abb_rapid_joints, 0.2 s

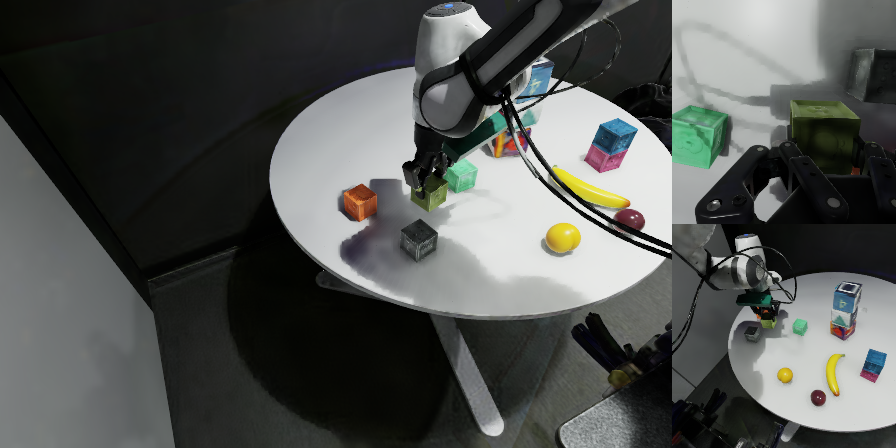R joints 4 55 8 -90 -11 144 6, 667 129 89, -1 0 -100, -22 98 0, 48. Camera 152 533 657, 65 -24 -72, -42 -90 -9
MoveAbsJ [3.6,55.2,8.0,-90.4,-11.2,143.9,5.5], vmax, fine, tool0;
g_MoveTo 48.5;

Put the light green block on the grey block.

MoveAbsJ [3.8,55.8,7.8,-89.5,-11.2,144.2,5.6], vmax, fine, tool0;
g_MoveTo 8.6;
